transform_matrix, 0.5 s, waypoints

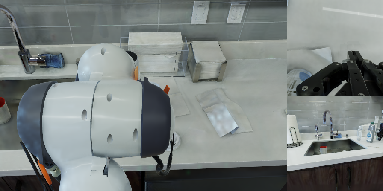R 449 -164 46, 13 0 -99, 17 99 2, 8. Camera -201 -6 862, 66 -23 -72, -33 -94 0
matrix: -0.977 0.168 0.130 0.449 0.169 0.986 -0.003 -0.164 -0.129 0.019 -0.991 0.046; gripper: 0.008

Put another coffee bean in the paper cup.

matrix: -0.959 0.278 0.049 0.492 0.278 0.961 -0.003 -0.237 -0.048 0.011 -0.999 0.173; gripper: 0.000
